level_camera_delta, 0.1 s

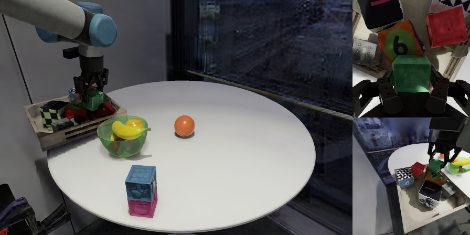R -301 345 787, -16 99 4, 46 4 89, 58. Camera 461, -1 48 88, 100 1 0

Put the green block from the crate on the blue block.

R500500500500500500459
